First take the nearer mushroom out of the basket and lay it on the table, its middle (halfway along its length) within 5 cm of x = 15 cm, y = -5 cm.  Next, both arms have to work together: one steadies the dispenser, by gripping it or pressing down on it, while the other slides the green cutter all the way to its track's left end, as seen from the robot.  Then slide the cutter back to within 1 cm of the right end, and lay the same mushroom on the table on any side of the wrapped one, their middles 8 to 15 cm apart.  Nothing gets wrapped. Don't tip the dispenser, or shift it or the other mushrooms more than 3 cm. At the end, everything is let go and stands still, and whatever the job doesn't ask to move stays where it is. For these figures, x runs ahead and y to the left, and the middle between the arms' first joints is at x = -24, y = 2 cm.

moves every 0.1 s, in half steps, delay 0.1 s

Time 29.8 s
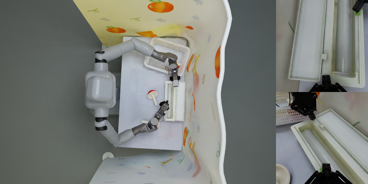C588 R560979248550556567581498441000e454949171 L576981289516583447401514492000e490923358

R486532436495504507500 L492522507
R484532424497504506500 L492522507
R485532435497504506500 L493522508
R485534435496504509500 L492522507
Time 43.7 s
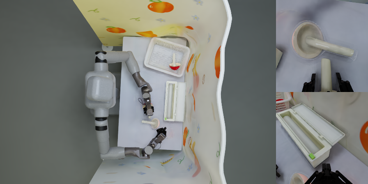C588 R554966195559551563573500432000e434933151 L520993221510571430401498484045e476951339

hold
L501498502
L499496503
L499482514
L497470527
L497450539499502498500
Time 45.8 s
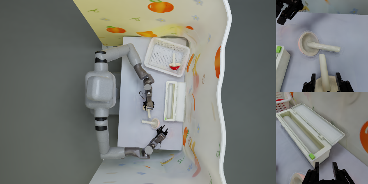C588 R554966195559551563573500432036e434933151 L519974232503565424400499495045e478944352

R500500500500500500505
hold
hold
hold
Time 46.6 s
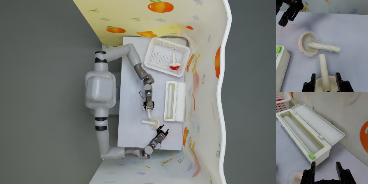C588 R554966195559551563573500432046e434933151 L519974232503565424400499495045e478944352

hold
hold
hold
hold
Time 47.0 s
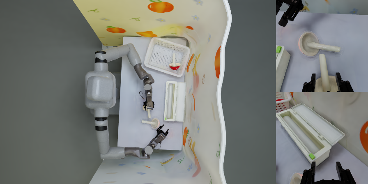C588 R554966195559551563573500432046e434933151 L519974232503565424400499495045e478944352

hold
hold
hold
hold
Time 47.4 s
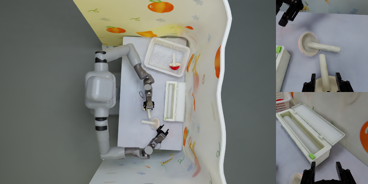C588 R554966195559551563573500432046e434933151 L519974232503565424400499495045e478944352

done
